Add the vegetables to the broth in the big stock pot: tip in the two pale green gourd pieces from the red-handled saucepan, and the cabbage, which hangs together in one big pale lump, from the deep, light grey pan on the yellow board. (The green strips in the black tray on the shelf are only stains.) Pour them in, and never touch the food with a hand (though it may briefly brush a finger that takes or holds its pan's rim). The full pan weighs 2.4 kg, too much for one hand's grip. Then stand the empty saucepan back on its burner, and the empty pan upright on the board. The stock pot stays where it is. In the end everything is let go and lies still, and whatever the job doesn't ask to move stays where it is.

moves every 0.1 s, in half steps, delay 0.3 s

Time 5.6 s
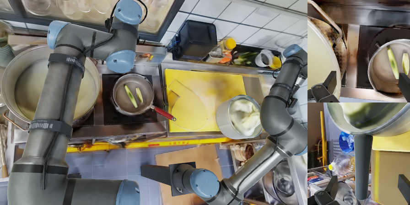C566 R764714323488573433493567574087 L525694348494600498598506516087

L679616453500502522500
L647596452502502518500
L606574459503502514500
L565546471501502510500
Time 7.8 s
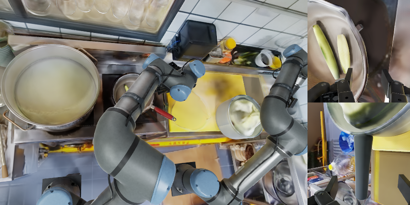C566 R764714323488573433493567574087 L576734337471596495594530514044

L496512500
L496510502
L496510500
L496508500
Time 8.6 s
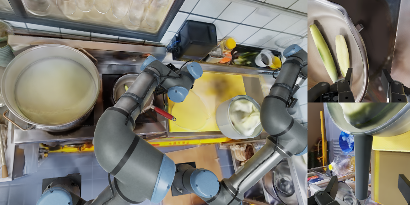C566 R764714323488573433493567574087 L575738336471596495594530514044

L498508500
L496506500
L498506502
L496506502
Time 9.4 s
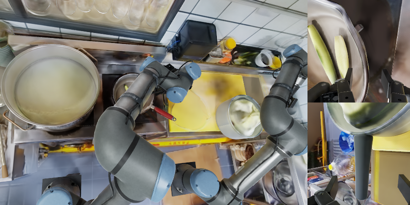C566 R764714323488573433493567574087 L574740336471596495594530514044

hold
hold
hold
L498502500500500500460
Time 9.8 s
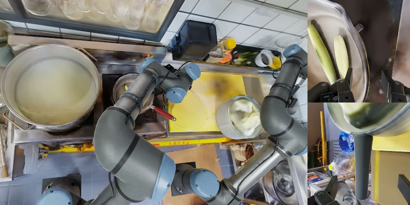C566 R764714323488573433493567574087 L574740336471596495594530514044

L498502500500500500460
L498500500500500500460
L500498502500500500473
L500500500500500500488
L500500500500500500495
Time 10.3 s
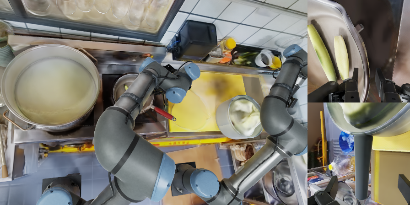C566 R764714323488573433493567574087 L574741336471596495594530514012

L500500500500500500495
L500500500500500500495
hold
hold
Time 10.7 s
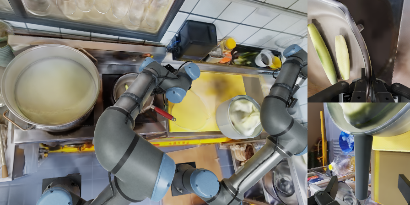C566 R764714323488573433493567574087 L574741336471595495594530514005

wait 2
L500482500
L500466500
L500432500
L502408502
L500386502
L500382502
L496378500
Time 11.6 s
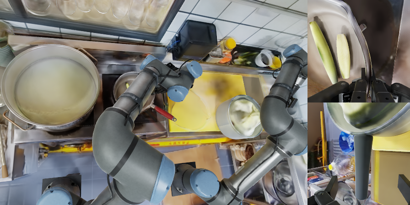C566 R764714323488573433493567574087 L573732336470595495594530514005

L496378500
L480380496502502498495
L466384493502504498495
L445392487502506496495
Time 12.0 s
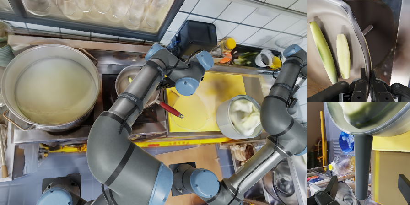C566 R764714323488573433493567574087 L573711336471595495594530514005

L439396485502506496495
L429404484502508496495
L425410482500508496495
L423418483501508494495
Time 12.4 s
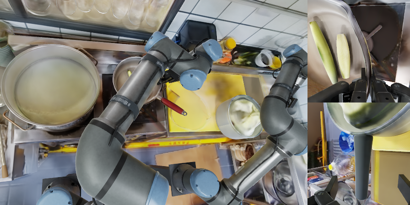C566 R764714323488573433493567574087 L565692334472596497595528511005

L425424484503506492495
L441444487503504492495
L455460490503504492495
L478480496501502494495
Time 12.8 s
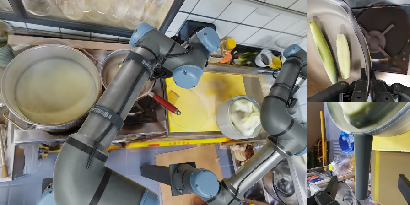C566 R764714323488573433493567574087 L552677331475597498597525507005

L490490497
hold
hold
hold
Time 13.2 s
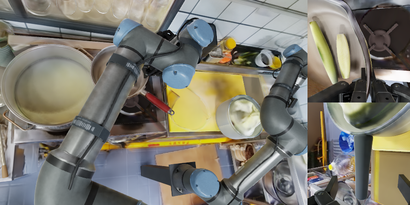C566 R764714323488573433493567574087 L546672330479598500598521506005

hold
L486488497502500496495
L472480496503502492495
L445462491503504484495
L429454490504506478495
L409442486505506470495
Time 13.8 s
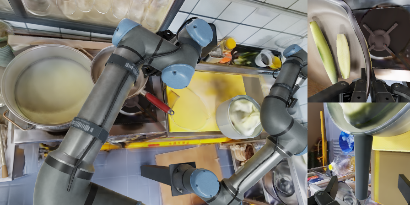C566 R764714323488573433493567574087 L544670330481598500598519506005

L405440488507506466495
L405434490507506464495
L408430494507508464495
L412428495505508462495
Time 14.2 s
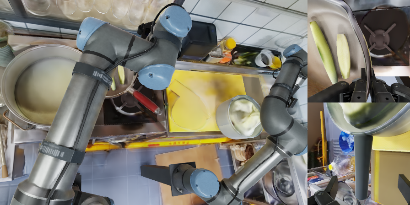C566 R764714323488573433493567574087 L529661327497600503600503502005

L414428497504508458495
L438448497503506466495
L458468500504504474495
L474486498504502482495
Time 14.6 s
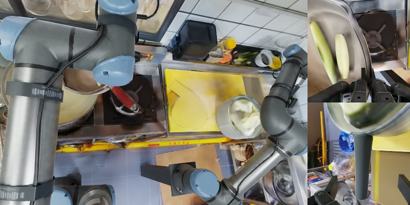C566 R764714323488573433493567574087 L513649326521598506598479498005

L470486499502502482495
L472486498502502482495
L470488499502502480495
L470492499502502478495
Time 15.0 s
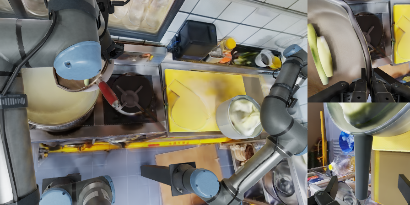C566 R764714323488573433493567574087 L506644326535593507594465495005

L470494499502502476495
L474496500502502478495
L472496500502502474495
L472496500502502472495
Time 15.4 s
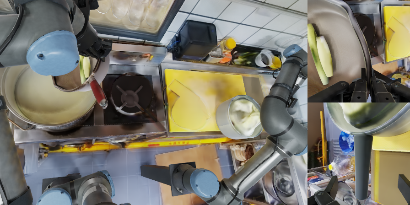C566 R764714323488573433493567574087 L501642326546589508589455494005

L470496499503500470495
L472498500503500470495
L472498500501502466495
L476498502501502470495
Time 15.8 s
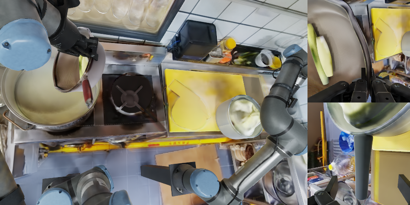C566 R764714323488573433493567574087 L496641325561579508579439492005

L474498502501502470495
L472496502503500468495
L474496502503500470495
L474496502503500470495
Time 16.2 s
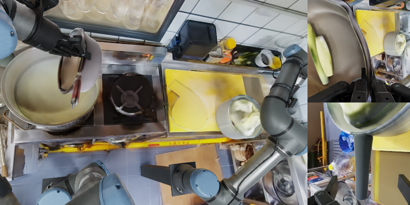C566 R764714323488573433493567574087 L491641325575566508566426491005

L474496500503500470495
L472498502503500470495
L474498502502500472495
L472498502503500470495
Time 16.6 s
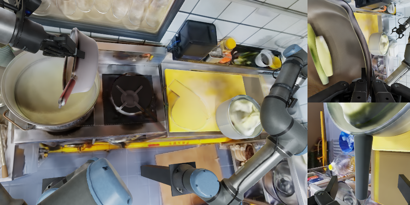C566 R764714323488573433493567574087 L486640325586550509550414490005

L470498499503500470495
L470496499501498470495
L470498501501500470495
L470498501501500470495
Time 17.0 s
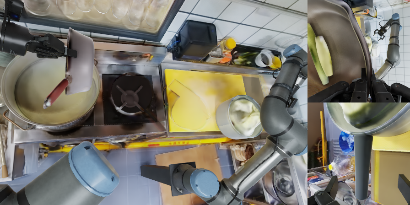C566 R764714323488573433493567574087 L481640324594533509534407488005

L470498501503500470495
L468496499503500470495
L470498499503500470495
L470498499501500470495
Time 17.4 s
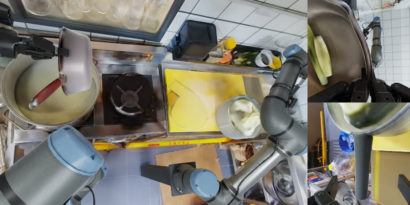C566 R764714323488573433493567574087 L476639324598515509516402488005

L470498499500500472495
L470498499500500472495
L480500500502500482495
L484500501499500484495
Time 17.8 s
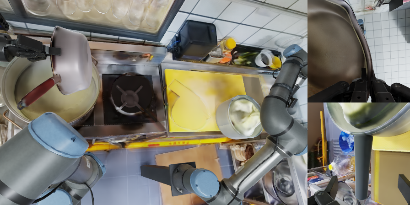C566 R764714323488573433493567574087 L471639324599497510498401487005

L484500501499500484495
L486500499499500486495
L492500499501500492495
hold
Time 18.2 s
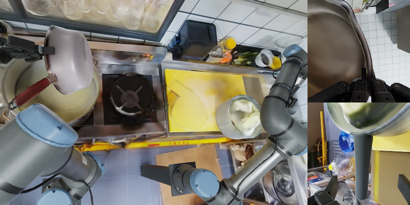C566 R764714323488573433493567574087 L467638324599486509487402486005

hold
hold
L500500500499500508495
L502500500499500516495
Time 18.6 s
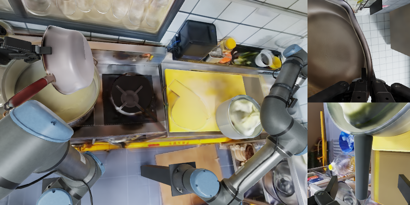C566 R764714323488573433493567574087 L467638324598482509484402485005

L506498501497498530495
L508496501497498538495
L508496501498500544495
L506498501498500546495
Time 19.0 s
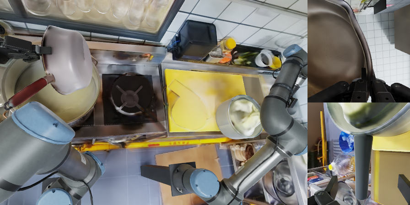C566 R764714323488573433493567574087 L467639324599491509492401486005

L508496501498500546495
L508496501498500546495
L508496501498500544495
L506496501498500544495
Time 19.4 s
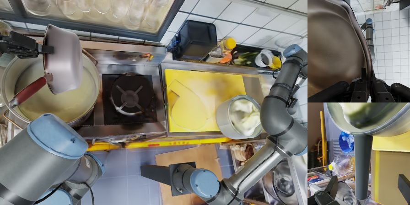C566 R764714323488573433493567574087 L468638324598519510520403488005

L506494501498500546495
L506494501498500546495
L508496501498500546495
L506496501498500546495
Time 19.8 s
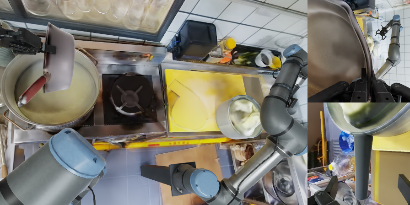C566 R764714323488573433493567574087 L469638324589545509546412489005

L506494501498500546495
L506494501498500546495
L506494501498500544495
L506494503498500546495
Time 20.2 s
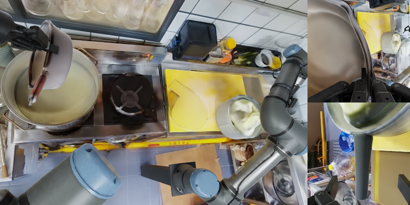C566 R764714323488573433493567574087 L470637324572569508569429491005

L504492500498500544495
L506492501498500544495
L504494500499500536495
L504494502500500528495
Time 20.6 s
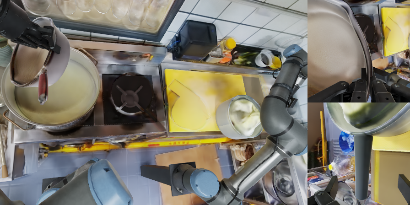C566 R764714323488573433493567574087 L471637324550587507587451492005

L500496502501500514495
L500496502501500506495
hold
hold
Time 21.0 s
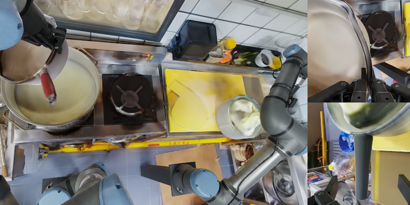C566 R764714323488573433493567574087 L471636324533594505594467492005

hold
hold
L504502502498500500495
L511508509496498502495
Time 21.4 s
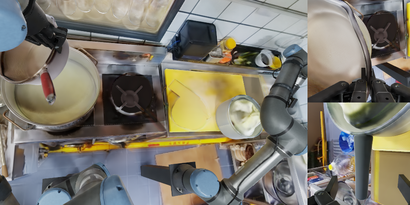C566 R764714323488573433493567574087 L471636324533594506594468492005

L525516518492498503495
L540526529487496507495
L555534539483496511495
L572544546481494514495
L588550552481494516495
L604558553480492520495
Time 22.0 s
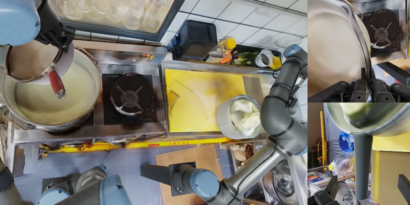C566 R764714323488573433493567574087 L478640328529596500596471496005

L618564552480492524495
L634570550484492529495
L649576545487492529495
L662578536491490531495
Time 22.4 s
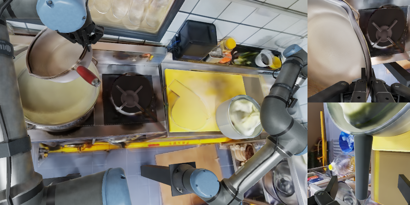C566 R764714323488573433493567574087 L495650337517598489598483504005

L670580527495490532495
L675580515501490532495
L674580503505492531495
L669578490508492529495
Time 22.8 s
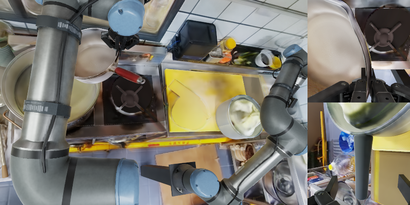C566 R764714323488573433493567574087 L524664344499598482599503510005

L660574482510494527495
L649566475512494523495
L629558473512496519495
L607548473511496513495
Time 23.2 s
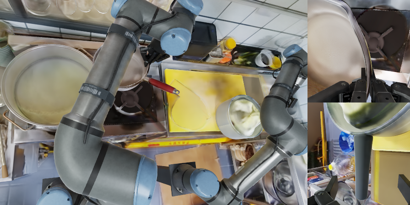C566 R764714323488573433493567574087 L554678343482597486597520516005

L578538477509498511495
L550524484505498506495
L523510494
L506502501
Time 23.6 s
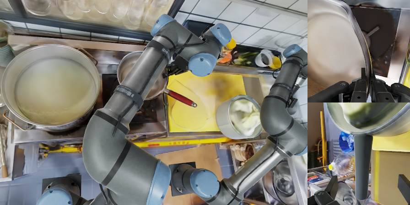C566 R764714323488573433493567574087 L575687338473596492594528520005

hold
hold
hold
L500522504
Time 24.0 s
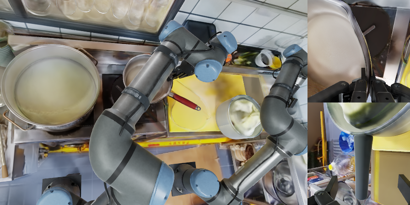C566 R764714323488573433493567574087 L577688337471596493593529521005

L501578510
L499650516
L491702509
L480714498
L475688484
L477628484
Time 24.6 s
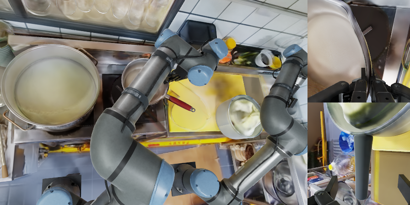C566 R764714323488573433493567574087 L577710339471596493593529521005

L487560491
L494516499
hold
hold
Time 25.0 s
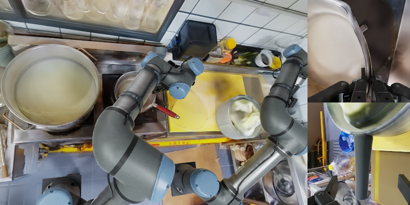C566 R764714323488573433493567574087 L574735337471596493593530521005

hold
L500506500
L500508500
L500510500
L500508500
L500508500
L500508500
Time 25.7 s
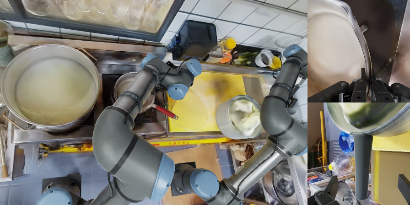C566 R764714323488573433493567574087 L574737337471596493593530521005

L500506498
L500506498
L500506500
L500506500
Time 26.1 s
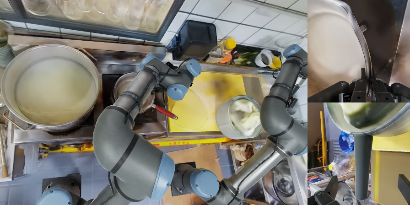C566 R764714323488573433493567574087 L574738337471596493593530521005

L500506500
L500506500
L500506500
L500506500
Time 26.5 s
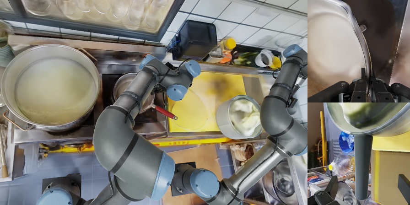C566 R764714323488573433493567574087 L574739337471596493593530521005

L500506500
L500506500
L500506500
hold
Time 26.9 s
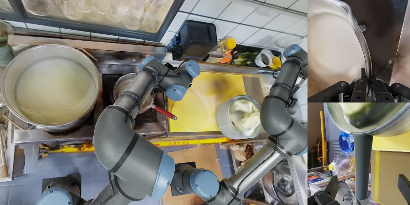C566 R764714323488573433493567574087 L574740337471596493593530521005

hold
hold
hold
R500502498498500500474 L500502498500500500518
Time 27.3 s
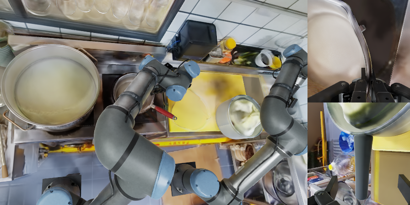C566 R764714323488573433493567574087 L574740337471596493593530521005

R500502498498502500474 L500500500500500500518
R500504496496502500475 L504490500500500500518
R500506498496500500490 L508476501500500500506
R500506496 L510472501
R500506496496500500500 L514470499
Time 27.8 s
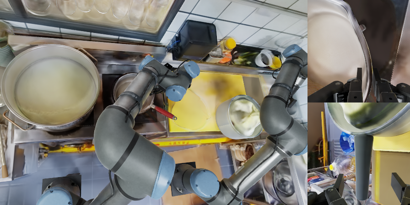C566 R764714323488572432493568573061 L574740337471596493593530521023

R498506496494500499500 L518468500
R498506496494500499500 L520466500
R500506498494500499500 L520466500
R500506498 L520468500
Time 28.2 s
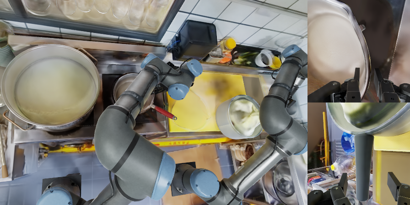C566 R764715322488571430494570571061 L576736337471595493593530520023

R500506498496500500500 L520472498
R498504498496500500500 L522476498500504498500
R498502496494500499500 L524478496500508496500
R498506498494500499500 L526478496501510494500
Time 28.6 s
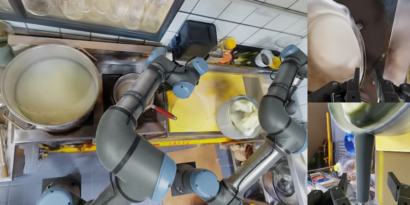C566 R764716321488569428494571570061 L578731337471595493593530520023

R500506496494500499500 L526476496501510494500
R500506498494500499500 L528472496501510494500
R500504496 L526476496500508496500
R500506496494500499500 L524476496501510494500
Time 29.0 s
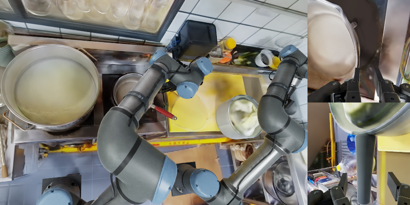C566 R764717320488566426494574567061 L583727337473596495595527516023

R498506496494500499500 L526476496501512494500
R499504494492500497500 L528476496499514492500
R498506496494500499500 L531476495501514492500
R501508494492500499500 L529478494499514492500
